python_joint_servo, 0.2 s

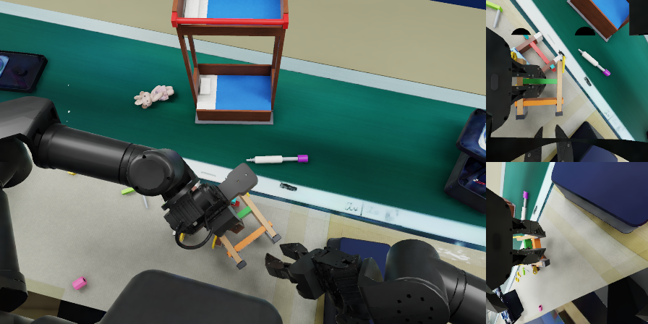R joints -79 -75 96 -147 66 -43 42, 243 -97 103, 24 44 -87, -72 68 15, 34. L joints -86 43 -101 -128 138 36 66, 304 24 79, 19 -16 -97, -63 -77 0, 14. Camera 126 -43 881, 38 10 -92, 25 -97 0
right.servo_j([-1.380, -1.314, 1.670, -2.571, 1.145, -0.757, 0.725])
right.gripper.move(0.034)
left.servo_j([-1.497, 0.754, -1.759, -2.234, 2.409, 0.631, 1.151])
left.gripper.move(0.014)

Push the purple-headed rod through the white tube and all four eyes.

right.servo_j([-1.409, -1.415, 1.648, -2.402, 0.977, -0.766, 0.669])
left.servo_j([-1.534, 0.839, -1.761, -2.347, 2.347, 0.812, 1.048])
left.gripper.move(0.000)
